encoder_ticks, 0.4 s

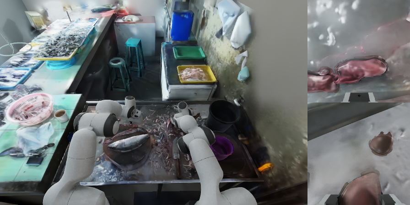R joints 18 82 -25 -57 10 158 84, 819 -295 15, 43 -24 -87, -47 -88 1, 42. L joints -7 50 -4 -93 4 133 43, 634 209 70, -17 3 -98, -18 -98 0, 0. Camera -86 -12 1129, 68 2 -73, 4 -100 1
2254,2985,1762,1405,2159,3851,2998,42,1970,2615,2006,991,2093,3558,2539,0

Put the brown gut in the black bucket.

2277,2912,1764,1307,2157,3872,2989,45,1963,2653,2010,1001,2089,3587,2528,0
